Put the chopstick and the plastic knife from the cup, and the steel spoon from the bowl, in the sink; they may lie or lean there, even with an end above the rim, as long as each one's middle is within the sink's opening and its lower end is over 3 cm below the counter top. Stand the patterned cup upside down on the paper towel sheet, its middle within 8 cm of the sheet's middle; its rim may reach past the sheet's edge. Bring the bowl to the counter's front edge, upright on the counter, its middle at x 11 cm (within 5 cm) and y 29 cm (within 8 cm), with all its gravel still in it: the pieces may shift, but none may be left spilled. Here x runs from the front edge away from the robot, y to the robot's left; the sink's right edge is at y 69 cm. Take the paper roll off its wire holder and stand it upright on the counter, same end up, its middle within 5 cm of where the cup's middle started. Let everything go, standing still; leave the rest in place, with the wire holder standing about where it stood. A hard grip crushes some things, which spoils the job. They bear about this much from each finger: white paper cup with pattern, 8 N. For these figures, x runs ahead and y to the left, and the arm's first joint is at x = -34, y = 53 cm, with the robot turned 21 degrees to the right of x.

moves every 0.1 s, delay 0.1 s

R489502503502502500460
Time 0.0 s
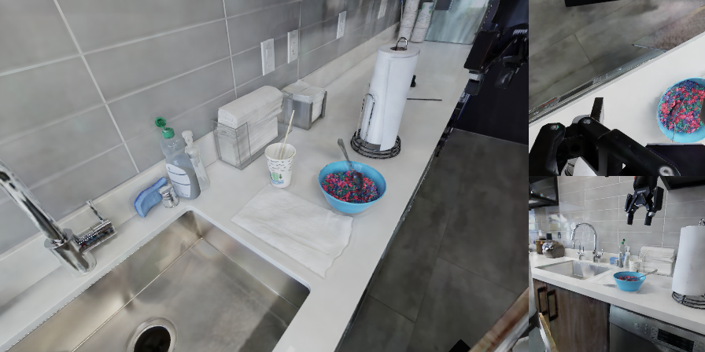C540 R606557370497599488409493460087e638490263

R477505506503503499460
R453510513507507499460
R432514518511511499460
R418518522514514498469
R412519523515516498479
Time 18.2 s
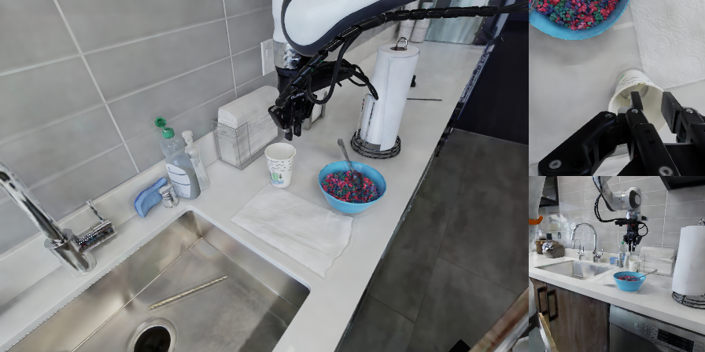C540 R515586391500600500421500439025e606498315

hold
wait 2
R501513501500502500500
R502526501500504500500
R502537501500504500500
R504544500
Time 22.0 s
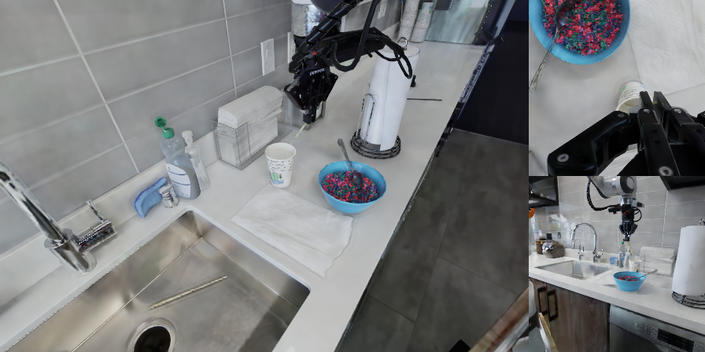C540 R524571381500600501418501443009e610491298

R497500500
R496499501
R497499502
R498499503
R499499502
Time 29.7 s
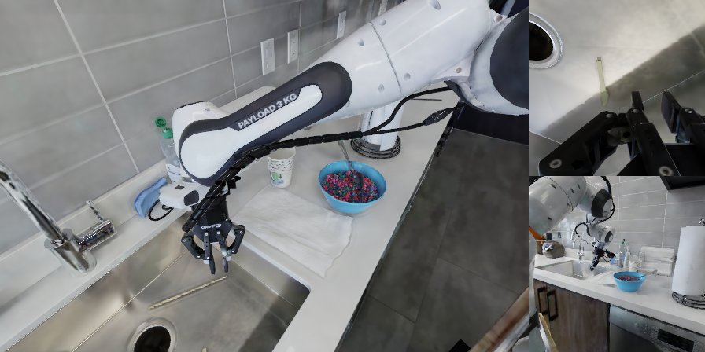C540 R479629330505592462599500512024e581520324

R575470552519498501500
R570465555519497502500
R565463555519497502500
R562463555519497502500
R558464555519497503500
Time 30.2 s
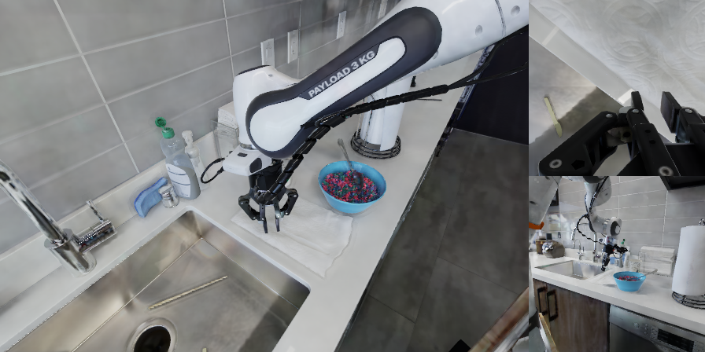C540 R506619353503598480600499510024e598502316

R556465556519497503500
R554465556518497502500
R552465557518497502500
R549465557518496502500
R547466558518496502500
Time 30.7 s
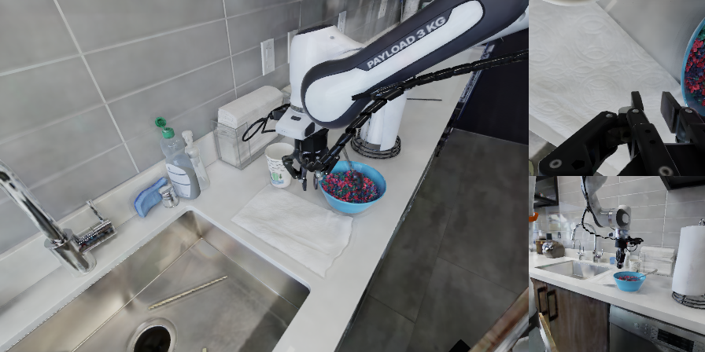C540 R528610375501600497600500507024e608494305

R547466559518496502500
R546467560517496501500
R544470560517496501500
R540474560517496500500
R525487547515495500500
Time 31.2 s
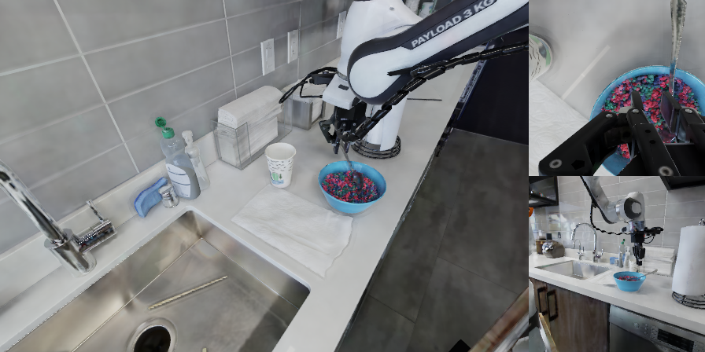C540 R552600399498599517600502505024e614490297

R511498534513495499500
R496502517508495499500
R487501508505495499500
R482498505503495499500
R482495505503495499500
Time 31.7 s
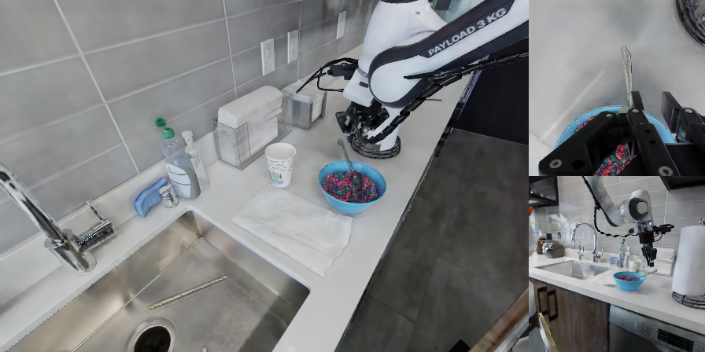C540 R559601406497597525600501505024e616490297

R482495505503496499500
R482495505503496499500
R483496503502497499500
R485497503
R490499504
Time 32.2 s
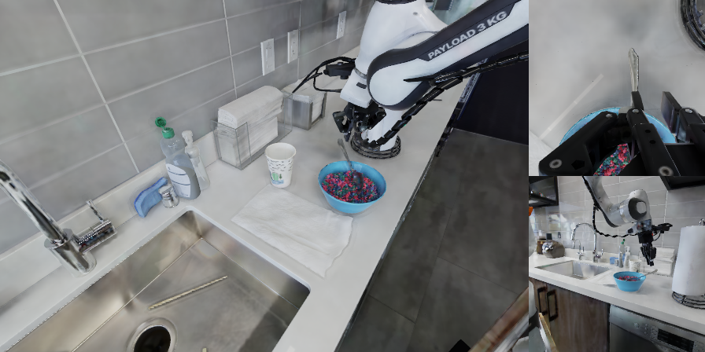C540 R556599407498596528600500509024e616490297

R495501504
R499502503
R501502501
R502501500
R503500499
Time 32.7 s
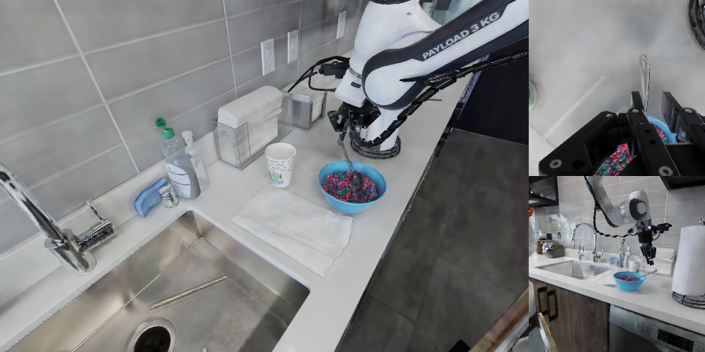C540 R554600408497596527600501509024e615490299

R503499499
R503499498
R503499499
R502499499
R502498499
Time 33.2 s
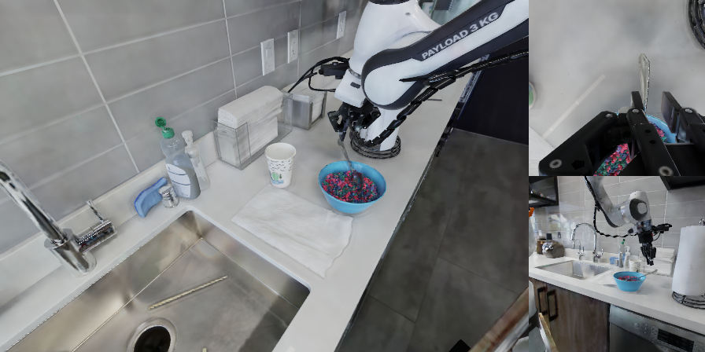C540 R554600408497596527600500509024e615490299

R502498499
R502498499
R501505502500497500500
R501512504500494500500
R500525508500492500500
R498537511500490501500
R496538512501492502500
R495536511501494502500
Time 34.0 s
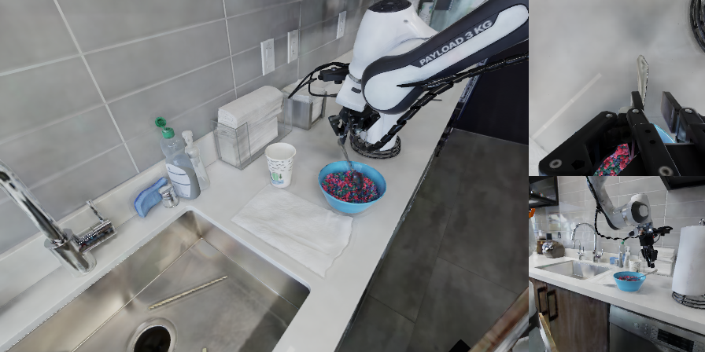C540 R555607410498596526599498515024e615492303

R495528509501496502500
R494521507501497502500
R494513506501498502500
R493507505501499503500
R493504505501499503500
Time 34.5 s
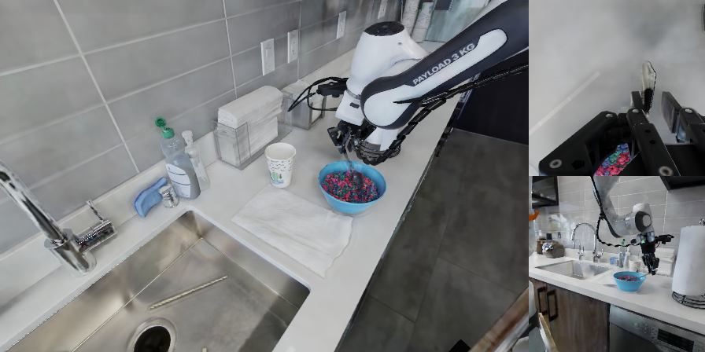C540 R556613411498597525598498517024e615493309

R493503504502499503500
R494504504501499503500
R494504504501499503500
R495504502501499502476
R497503501501500501476
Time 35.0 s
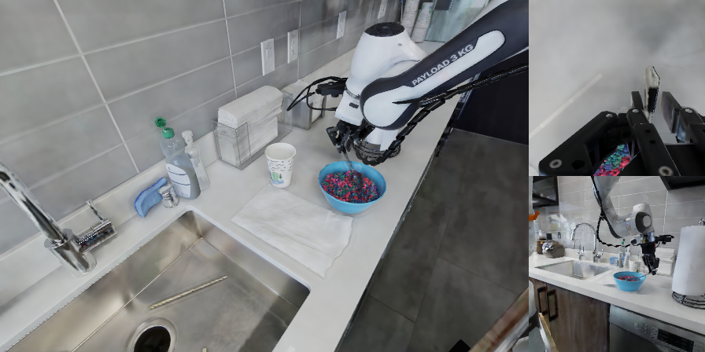C540 R554613412495596527598500518016e614494309

R498502500500500501480
R500501500500500500490
hold
hold
R500491500
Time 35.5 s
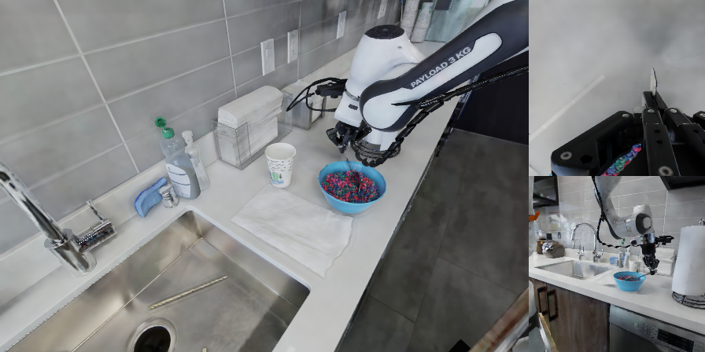C540 R554614412495596527598500518003e614494309

R500483500
R500472501
R501462500
R502450499
R502442498
R501446497
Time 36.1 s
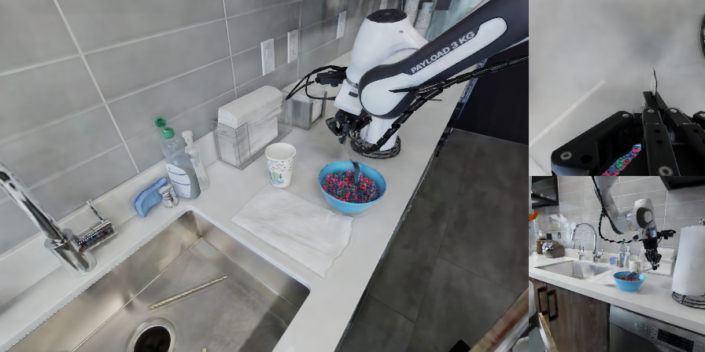C540 R554601416495596529599500517003e615493306

R500454495
R500471492497499499498
R499484490497499500498
R499492489496499500498
R499495488496499500498
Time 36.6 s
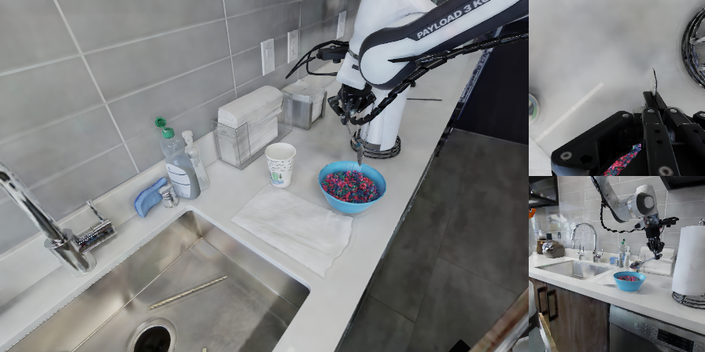C540 R554593417495595530599500517003e615491302

R499495489496499500498
R499495489496499500498
R499494491
R500495494
R501496497
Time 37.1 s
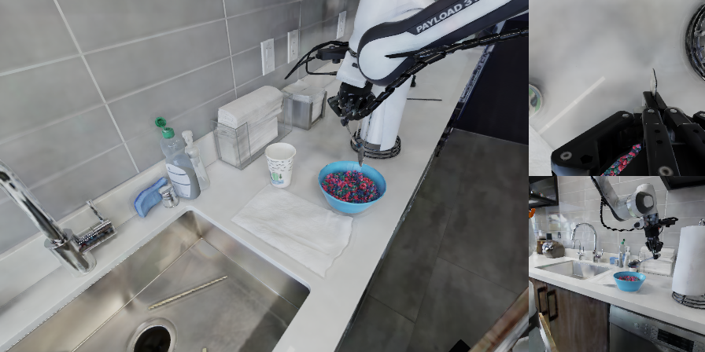C540 R553591414495596526598500518003e615491301

R502499499
R502501501
R502502501
R501502501
R500502500
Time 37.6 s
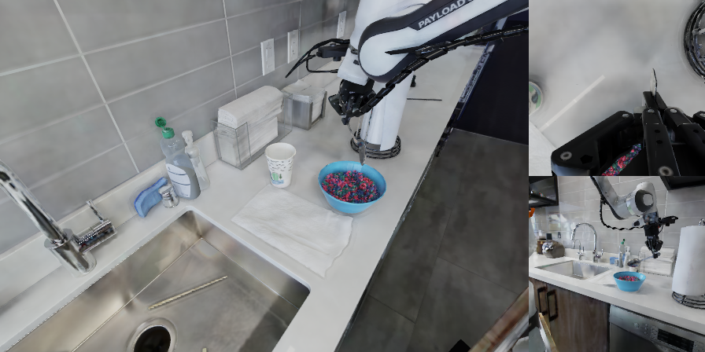C540 R554591414495596526598500518003e615491300

R499502500
R499502500
R500502500
R500502500
R500502500
R492505491
R485508483
R469514465499501500498
R457518450498503500498
R449521439498504500498
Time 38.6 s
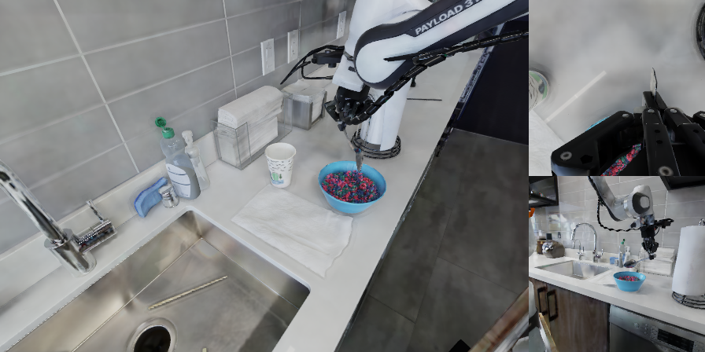C540 R544596404495597523598501518003e614491299

R447522435498504499498
R450522435499504499498
R452522437499504498498
R453523439499504498498
R452525440499504498498
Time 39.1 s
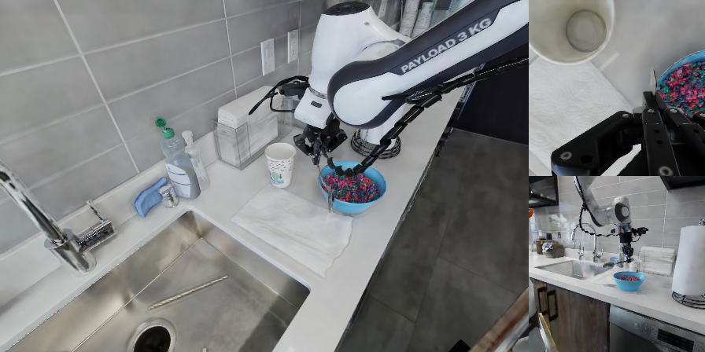C540 R525604379495598518599502515003e610491297

R451527441499504498498
R450529441499504498498
R449530441498504498498
R447530442498504499498
R446531443498504499498
